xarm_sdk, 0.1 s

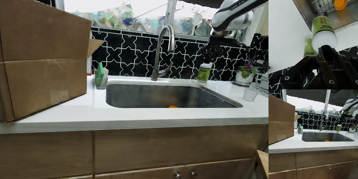R 505 491 438, 33 13 -93, -29 96 3, 25. Camera -517 424 489, 81 49 -32, 54 -83 10
arm.set_servo_cartesian([505.3, 491.4, 438.3, 178.3, 20.7, -163.6])
arm.set_gripper_position(245)

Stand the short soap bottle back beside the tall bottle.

arm.set_servo_cartesian([565.3, 567.8, 433.3, 180.2, 21.8, -173.2])
arm.set_gripper_position(3)
